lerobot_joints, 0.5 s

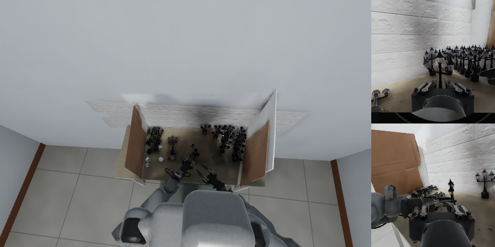R joints -93 42 2 111 30 17 -8, 321 -46 110, 66 72 -21, 70 -69 -17, 48. L joints 73 -68 5 -93 -8 -9 -7, 431 -19 62, 84 -51 -17, -52 -86 0, 22. Camera 76 34 1394, 40 2 -92, 6 -100 0
{"right_j1.pos": -92.7, "right_j2.pos": 42.4, "right_j3.pos": 2.3, "right_j4.pos": 111.0, "right_j5.pos": 30.3, "right_j6.pos": 16.8, "right_j7.pos": -8.5, "right_grip.pos": 53, "left_j1.pos": 73.0, "left_j2.pos": -68.3, "left_j3.pos": 5.5, "left_j4.pos": -92.8, "left_j5.pos": -7.9, "left_j6.pos": -8.6, "left_j7.pos": -6.5, "left_grip.pos": 25}

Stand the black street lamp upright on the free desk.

{"right_j1.pos": -92.7, "right_j2.pos": 42.4, "right_j3.pos": 2.3, "right_j4.pos": 111.0, "right_j5.pos": 30.3, "right_j6.pos": 16.8, "right_j7.pos": -8.5, "right_grip.pos": 56, "left_j1.pos": 74.1, "left_j2.pos": -67.5, "left_j3.pos": 5.3, "left_j4.pos": -93.9, "left_j5.pos": -7.9, "left_j6.pos": -9.3, "left_j7.pos": -6.7, "left_grip.pos": 27}
